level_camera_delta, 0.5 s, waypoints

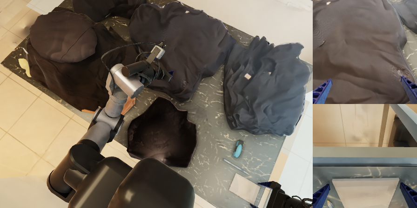R 475 968 -138, -30 94 17, -50 0 -86, 103. L 36 768 448, 54 58 61, 75 -1 -66, 103. Camera 981, 0 95 31, 100 0 0

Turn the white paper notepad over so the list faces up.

R500503499500500500459
